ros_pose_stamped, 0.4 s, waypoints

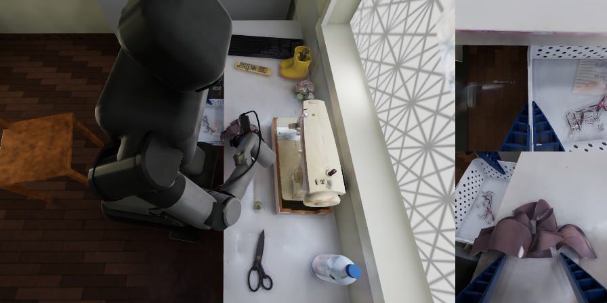R 185 157 16, -24 56 -79, 92 40 0, 80. L -9 377 -65, 43 -2 -90, 15 -98 10, 3. Camera 194 -336 980, -6 39 -92, 99 15 0
right_pose: {position: {x: 0.1847, y: 0.1566, z: 0.0158}, orientation: {x: -0.520, y: -0.790, z: -0.178, w: 0.271}}
right_gripper: {position: 0.0797}
left_pose: {position: {x: -0.0094, y: 0.3775, z: -0.0650}, orientation: {x: 0.971, y: 0.085, z: 0.221, w: 0.030}}
left_gripper: {position: 0.0030}

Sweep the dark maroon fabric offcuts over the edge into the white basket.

right_pose: {position: {x: 0.1706, y: 0.1760, z: 0.0162}, orientation: {x: -0.519, y: -0.790, z: -0.178, w: 0.272}}
left_pose: {position: {x: -0.0094, y: 0.3776, z: -0.0650}, orientation: {x: 0.972, y: 0.086, z: 0.218, w: 0.028}}
left_gripper: {position: 0.0000}
